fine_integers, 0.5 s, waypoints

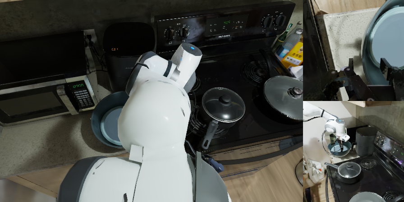R 580 -168 171, 4 26 -96, 16 95 27, 51. Camera 139 -34 887, 56 -13 -82, -23 -97 0
57954,-16771,17107,2502,30847,4171,5076

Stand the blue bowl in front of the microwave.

58458,-15307,10958,2335,30882,4207,4183
